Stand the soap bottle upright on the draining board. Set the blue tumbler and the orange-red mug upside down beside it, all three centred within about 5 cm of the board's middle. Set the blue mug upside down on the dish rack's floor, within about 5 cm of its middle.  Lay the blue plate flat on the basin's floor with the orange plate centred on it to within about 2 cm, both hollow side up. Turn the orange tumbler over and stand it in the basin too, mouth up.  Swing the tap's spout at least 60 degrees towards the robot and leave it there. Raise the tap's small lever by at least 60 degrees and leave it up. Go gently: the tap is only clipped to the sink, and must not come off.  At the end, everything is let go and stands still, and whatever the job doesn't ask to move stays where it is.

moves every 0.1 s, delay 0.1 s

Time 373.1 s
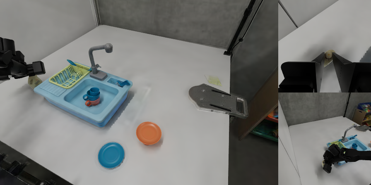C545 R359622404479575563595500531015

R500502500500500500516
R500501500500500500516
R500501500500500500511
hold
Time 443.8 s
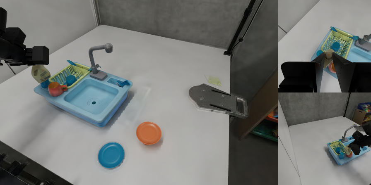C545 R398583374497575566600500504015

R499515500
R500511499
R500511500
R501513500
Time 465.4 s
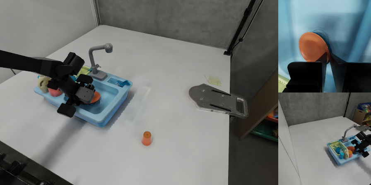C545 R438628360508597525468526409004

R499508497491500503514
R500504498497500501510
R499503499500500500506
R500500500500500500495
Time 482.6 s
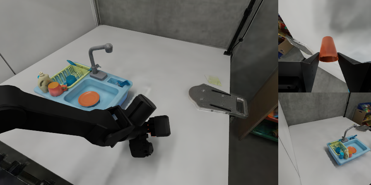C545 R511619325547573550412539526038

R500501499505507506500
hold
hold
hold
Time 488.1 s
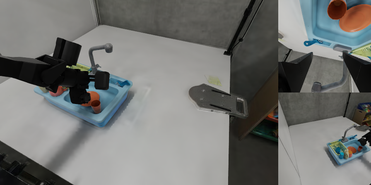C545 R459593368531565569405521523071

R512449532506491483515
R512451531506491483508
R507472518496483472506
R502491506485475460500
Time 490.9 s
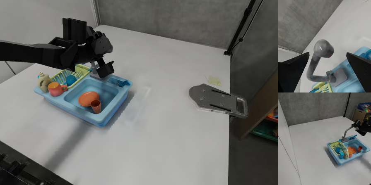C545 R468580390537541583545570445085

R502504502
R501503502
R500502501
R501504500
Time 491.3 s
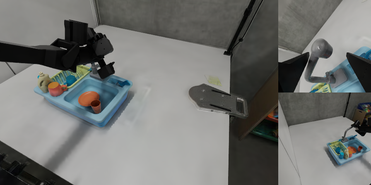C545 R468581391537541583545570445085

R501504500
R501502500
hold
hold
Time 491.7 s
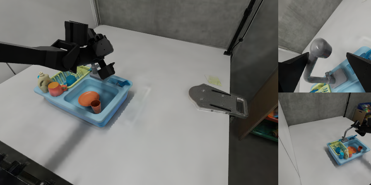C545 R468582391538541583545570445085

hold
hold
R499502500
R499502500
R500502500
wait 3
R498502497
R497502494
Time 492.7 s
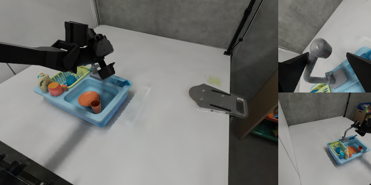C545 R468582391538541583545570445085

R495502492
R494503493
R494502494500499500500
R494502493
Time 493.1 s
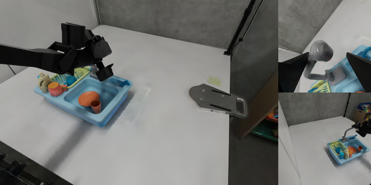C545 R467582388538540583545570445085

R493502494
R492503494499499500500
R492502495
R492503495500498500500
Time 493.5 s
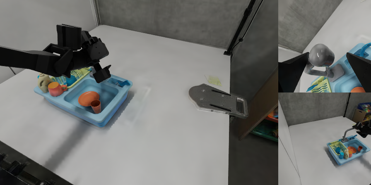C545 R464582386537540583545570446085

R495496497499497497500
R500489499498496493500
R502489501497494489500
R503490502498492486500
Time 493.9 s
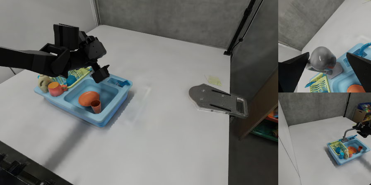C545 R463581385536540584552566446085

R504491502498492484500
R503491502497492483500
R503491502497492484500
R503492502497492484500
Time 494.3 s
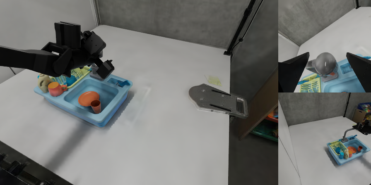C545 R464577386533536587573549452085

R502491502498492484500
R502491503498493484500
R501491503498493483500
R500491503498493483500
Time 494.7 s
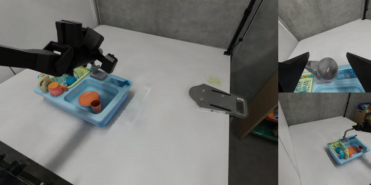C545 R465575387531532589585533458085

R500491502498493483500
R501491502498493483500
R501493501499496490500
R500496501500498497500
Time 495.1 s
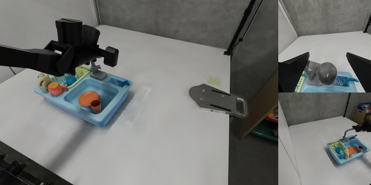C545 R465572388529529591594511467085

hold
hold
hold
hold
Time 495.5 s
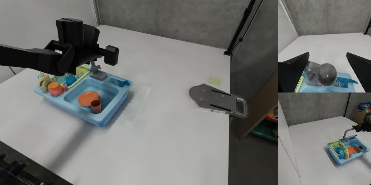C545 R465572388528528592594511468085

R494501501500498500500
R488502502500495500500
R488503502500494500500
R487501502501494499500
R487501502501494499500
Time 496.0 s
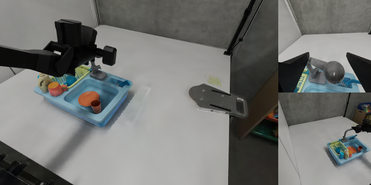C545 R461573389522528593596511474085

R488503502500495500500
R488501499
R488500494
R491500495
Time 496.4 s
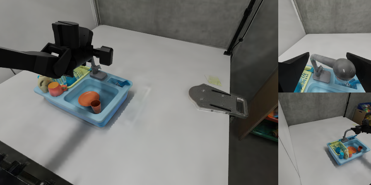C545 R456573389517528594597511479085

R492499494
R490499493
R491500494
R491499494500501500500
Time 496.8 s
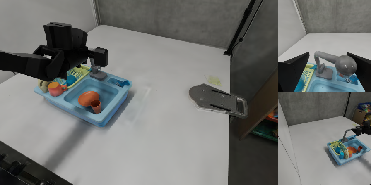C545 R453573386518528594597510478085

R489499492
R491500494
R491500495
R489498494
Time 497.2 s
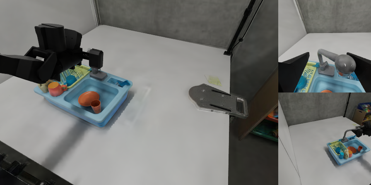C545 R449573384519528594597510478085

R491499494500501500500
R491499495
R489499494
R490500496
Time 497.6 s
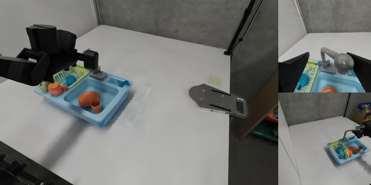C545 R445573382520528594597510477085

R490499496
R487499495
R490499496
R491499497
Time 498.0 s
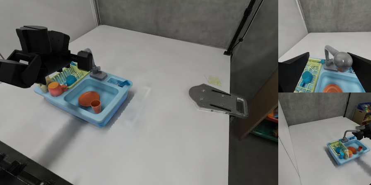C545 R441573380519528594597510477085

R488499497
R490499497
R489499497
R488499497
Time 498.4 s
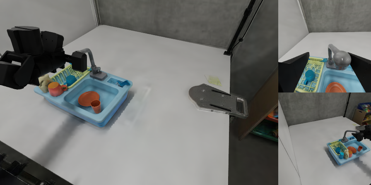C545 R436573379519528594597510477085

R489500498
R496499493500500501495
R501498488500501501495
R502497485
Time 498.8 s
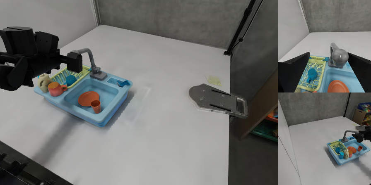C545 R434573377520528594597510477080

R503497485
R502498485
R502498486
R506500490500500500495
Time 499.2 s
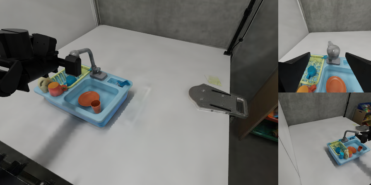C545 R435572370520528594596511476081

R511502493500500499495
R514504494500500499492
R511504495500499500492
R511505495500499500495
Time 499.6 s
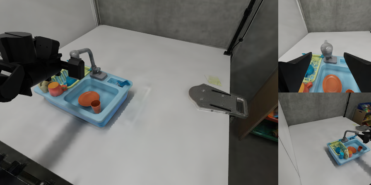C545 R439573368520528594597510476066

R512505495500500500492
R512505495500500500492
R512504495500500500492
R510503496500500500492
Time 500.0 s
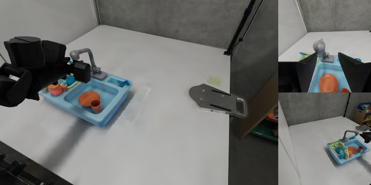C545 R444574366520528594597511477059

R509503497500500500492
R508503497500500500492
R507503496500500500492
R507502497500500500492
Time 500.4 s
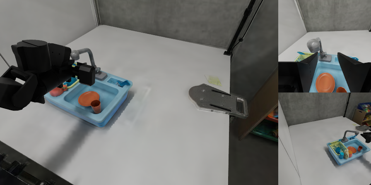C545 R447576364520528594597511476022

R507503497500500500496
R505502498500500500492
R504501499500500500492
R504501498500500500494
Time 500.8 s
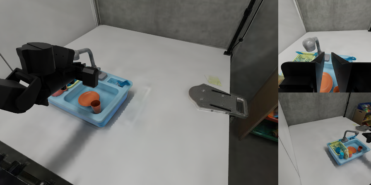C545 R449577363520528594596511476028

R504502498500500500492
R505501498500500500495
R504501498500500500495
R504500499500500499495
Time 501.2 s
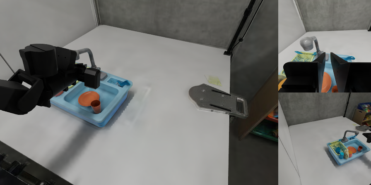C545 R451577363520528594596511476000

R504501499
R504502498
R504502498
R505501498
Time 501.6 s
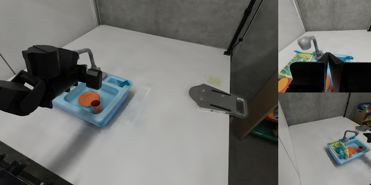C545 R452578362520528594597510476000

R504501498
R504501499
R502500500
hold
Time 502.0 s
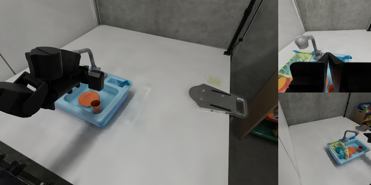C545 R454579362520529594597511476000

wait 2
R500503504
R501512516499498501500
R500525530496496502500
R498536541495494502500
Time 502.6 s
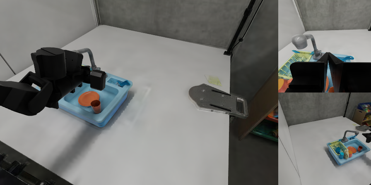C545 R454583368517530594597511478000

R494548546494493502500
R491552545494493502500
R490551538495494502500
R491543528496496502500
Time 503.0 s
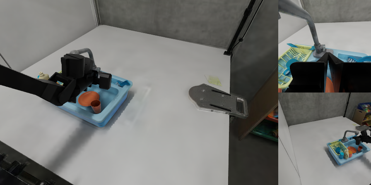C545 R451601383509538592598512486000

R493529517497497501500
R497511508
R500501502
hold
